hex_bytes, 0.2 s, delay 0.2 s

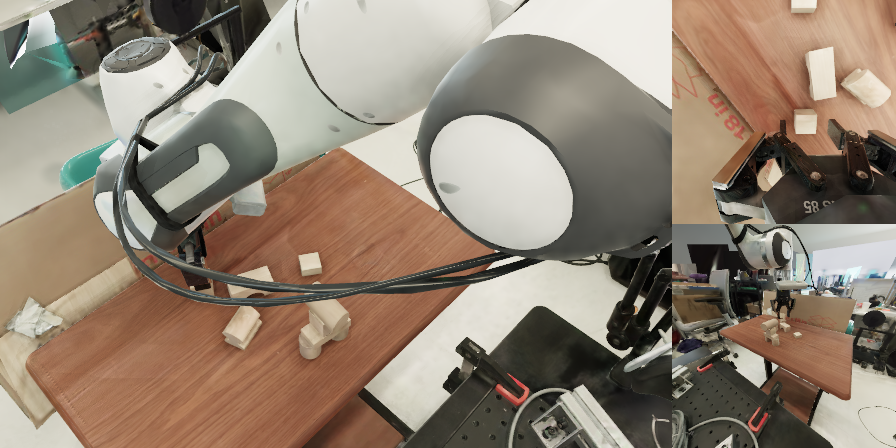R -187 684 524, 2 100 1, 21 1 -98, 58. Camera 736, 0 75 66, 100 0 0

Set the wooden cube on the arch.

7FD805807800800800583
